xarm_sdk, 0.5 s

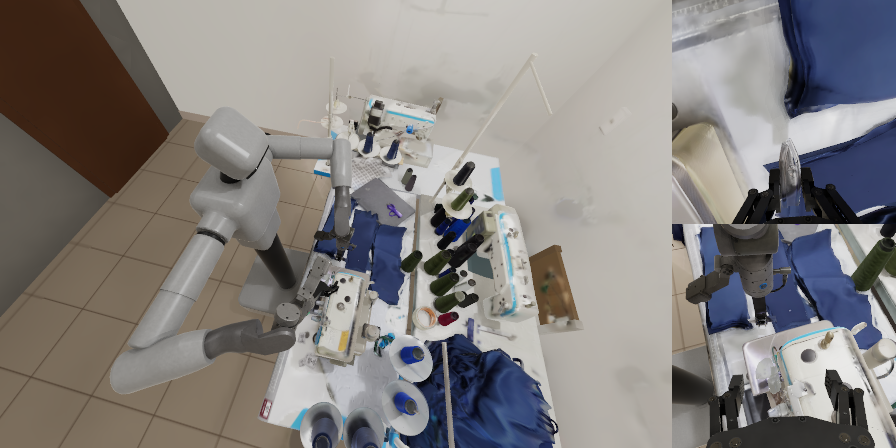R 347 -193 355, 20 71 -68, 96 -27 0, 72. L 361 14 72, -2 0 -100, 22 97 0, 18. Camera 434 -430 1129, -11 50 -86, 98 22 0
right.set_servo_cartesian([346.9, -192.7, 355.5, 179.9, -47.5, 74.4])
right.set_gripper_position(842)
left.set_servo_cartesian([361.2, 13.8, 71.6, -179.8, -1.4, 167.1])
left.set_gripper_position(210)

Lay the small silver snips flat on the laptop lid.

right.set_servo_cartesian([347.1, -192.6, 355.4, 179.9, -47.5, 74.4])
right.set_gripper_position(845)
left.set_servo_cartesian([362.3, 12.5, 72.4, -179.3, -1.2, 168.1])
left.set_gripper_position(128)
